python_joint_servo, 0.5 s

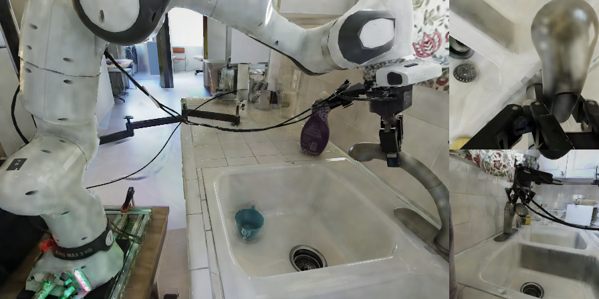R joints 6 19 1 -90 -19 122 57, 724 38 180, 27 -22 -94, 66 75 1, 31. Camera 322 -408 433, 3 88 -47, 100 -2 3
arm.servo_j([0.113, 0.331, 0.018, -1.563, -0.324, 2.122, 1.003])
arm.gripper.move(0.031)

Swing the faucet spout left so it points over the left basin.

arm.servo_j([0.138, 0.369, 0.014, -1.489, -0.331, 2.047, 1.066])
arm.gripper.move(0.080)
